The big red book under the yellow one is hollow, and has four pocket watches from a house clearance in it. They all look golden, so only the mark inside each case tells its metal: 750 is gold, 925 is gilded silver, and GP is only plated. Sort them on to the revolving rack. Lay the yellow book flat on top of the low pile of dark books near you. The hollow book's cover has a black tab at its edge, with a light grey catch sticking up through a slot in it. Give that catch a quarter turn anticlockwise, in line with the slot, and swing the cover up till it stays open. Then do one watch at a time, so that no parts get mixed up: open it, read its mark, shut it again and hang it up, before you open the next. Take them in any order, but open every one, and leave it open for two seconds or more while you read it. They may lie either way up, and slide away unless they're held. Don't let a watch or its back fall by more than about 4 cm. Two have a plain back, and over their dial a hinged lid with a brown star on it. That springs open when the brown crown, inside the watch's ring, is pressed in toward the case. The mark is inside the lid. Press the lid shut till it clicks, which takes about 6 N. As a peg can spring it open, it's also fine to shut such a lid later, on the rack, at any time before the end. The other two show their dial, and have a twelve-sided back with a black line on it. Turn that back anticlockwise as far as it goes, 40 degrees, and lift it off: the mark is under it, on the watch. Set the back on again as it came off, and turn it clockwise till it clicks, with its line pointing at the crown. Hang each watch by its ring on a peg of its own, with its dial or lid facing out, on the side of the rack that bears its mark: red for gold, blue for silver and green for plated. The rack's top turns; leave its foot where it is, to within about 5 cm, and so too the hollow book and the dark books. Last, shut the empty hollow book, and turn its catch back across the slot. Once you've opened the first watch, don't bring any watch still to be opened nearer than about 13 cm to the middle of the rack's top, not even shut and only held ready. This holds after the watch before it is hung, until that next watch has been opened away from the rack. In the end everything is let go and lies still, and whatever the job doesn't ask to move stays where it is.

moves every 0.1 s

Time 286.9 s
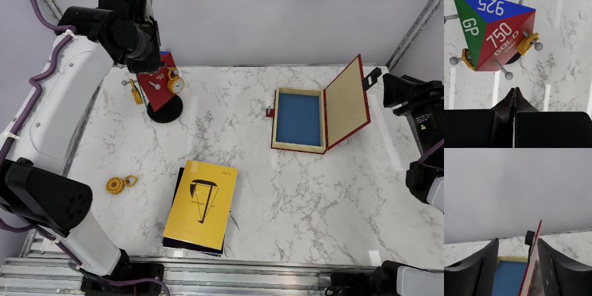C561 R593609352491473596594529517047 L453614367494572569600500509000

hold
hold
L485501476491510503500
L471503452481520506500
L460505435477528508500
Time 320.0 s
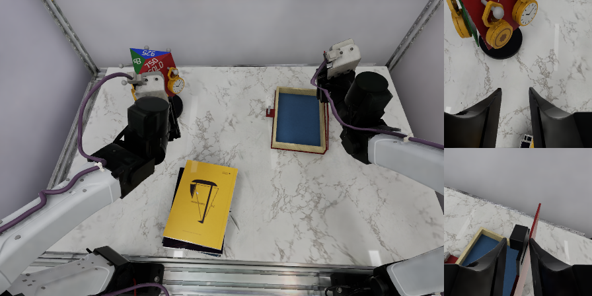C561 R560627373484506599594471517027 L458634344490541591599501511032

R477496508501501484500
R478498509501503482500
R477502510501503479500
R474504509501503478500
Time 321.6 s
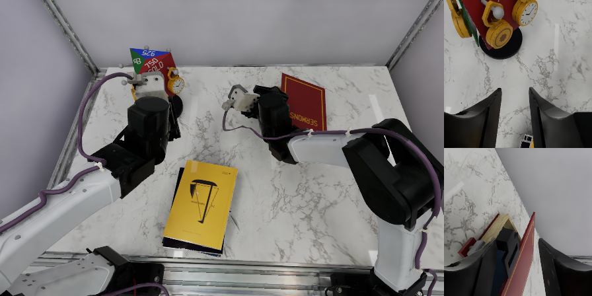C561 R529653378490525596540413527054 L458634344490541591599501511032

R483505510504498480521
R485508509502498481512
R486507509503499482518
R486505509503499484510
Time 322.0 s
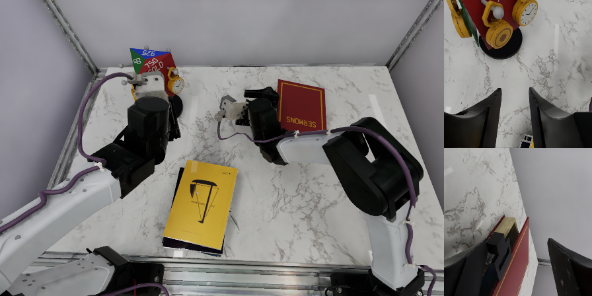C561 R525660380491528596523407529075 L458634344490541591599501511032

R490505507503500485515
R494505506502500486509
R496501506502501490507
R497499505502501492500
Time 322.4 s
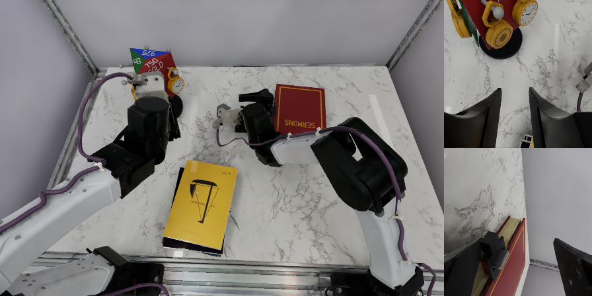C561 R524665380493531595510406531087 L458634344490541591599501511032

R497497505503501494500
R497498504502501495500
R497500504502501496500
R496500504502501496500
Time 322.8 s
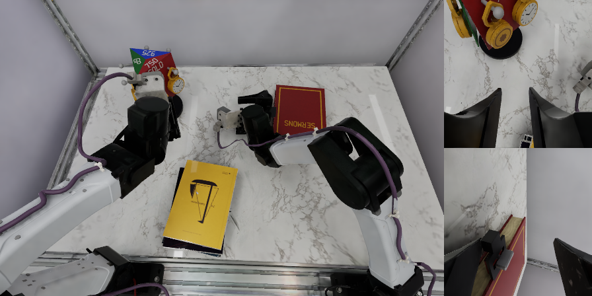C561 R525667380495532595506406532087 L458634344490541591599501511032

R496499505503501498500
R494498505504501499500
R494495506504501500500
R494492506504501501500
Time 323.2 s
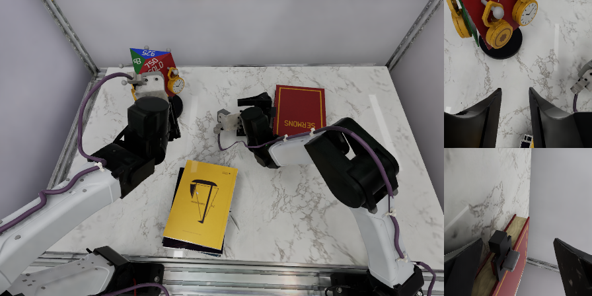C561 R525669380496533594504406533087 L458634344490541591599501511032

R494492505504501501500
R494492505504501501500
R494492505504500501500
R494492505504500501500
R495492504503500501500
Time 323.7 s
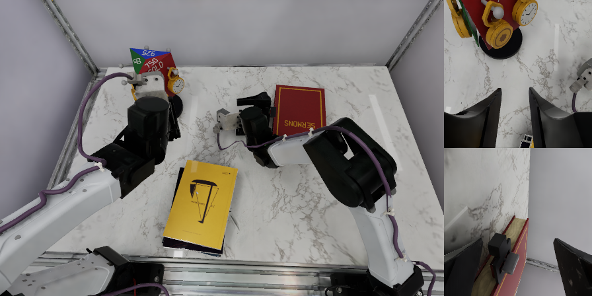C561 R524669381496532595504405532087 L458634344490541591599501511032

R496492503503500501500
R498493502
R499495501
R501498500
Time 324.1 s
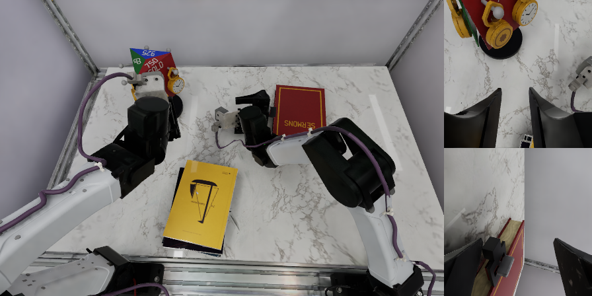C561 R523667381495529596504405529087 L458634344490541591599501511032

hold
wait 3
R500501488499501501500
R499501476499502502500
R495498468497502501500
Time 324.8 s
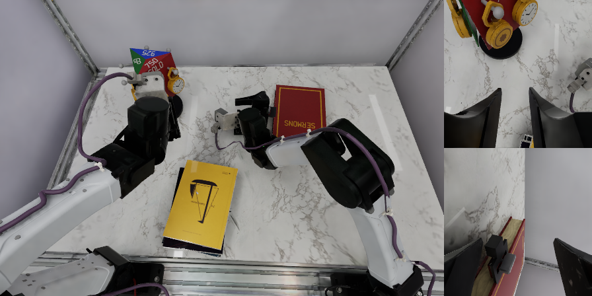C561 R523669379496529596504404529087 L458634344490541591599501511032

R493493464496502499500
R492478472496501500500
R495470479496502500500
R506463485496503501500
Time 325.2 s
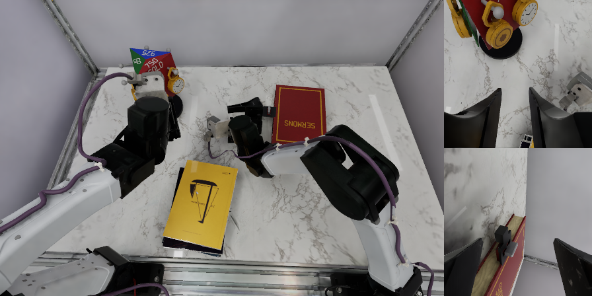C561 R518665372495531595502405531087 L458634344490541591599501511032

R515461487496504502500
R526460491492508515500
R534461495487512528500
R543473494483515537500
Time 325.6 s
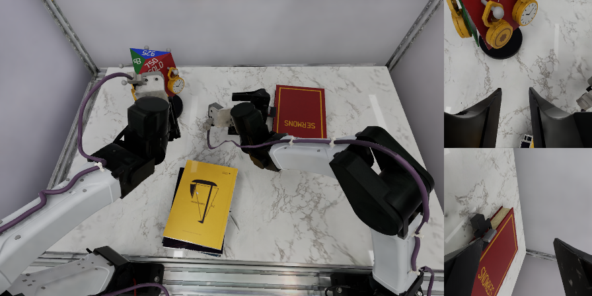C561 R522652370497534594517408534087 L458634344490541591599501511032

R549482494480517541500
R548492491479517542500 L524495514505501497500
R543499486478516542500 L548490527510501495500
R539504483477516543500 L566494535512504496500
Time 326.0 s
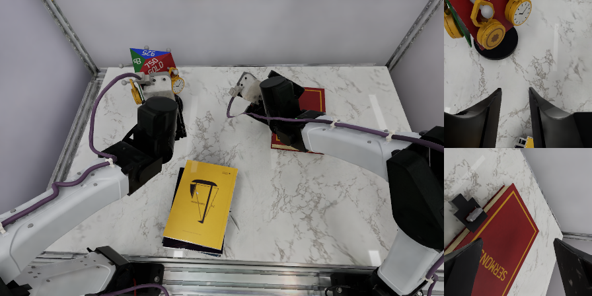C561 R538648370499547588555427540087 L464637346491541591600501509032

R538505481477516543500 L573492539514505496500
R539507477476517543492 L568488539516504496500
R539507473475517542492 L564486539516503495500
R536509474476517543488 L567486538516504495500
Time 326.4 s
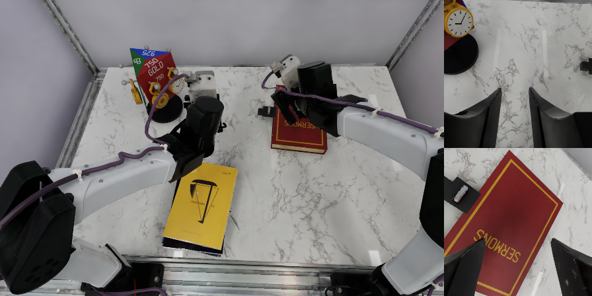C561 R551651368496561579581456538080 L484641354498535594600500502032

R533510477478517543493 L569488536515506495500
R524517485485513536493 L569489536514506496500
R517523492491510528500 L569491535514507496500
R503529495495504518500 L568492534513506497500
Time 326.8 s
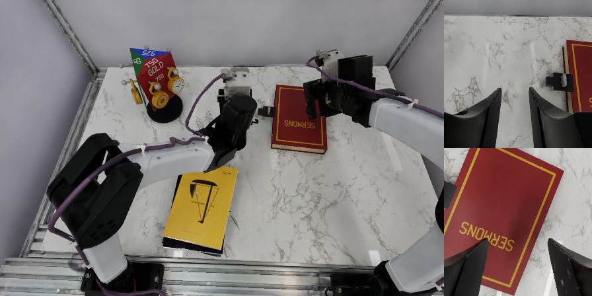C561 R566655366489568573597491523072 L507645365507525596600497494032

R494535497497501512500 L567493532512506498500
R490529498498499507500 L565495532511506498500
R493523496497499505500 L563497533511506499500
R495514494497499504500 L546513526508505501500
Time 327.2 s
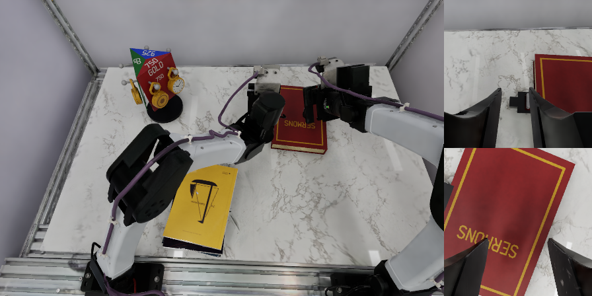C561 R565661367486567573597496522072 L527648374513517598599496488032

R495508493498499504500 L531529518505504503500
R496509492497499504500 L515537506502503504500
R496510491496499503500 L509534502501502503500
R497510491496499503500 L508514501502502501500
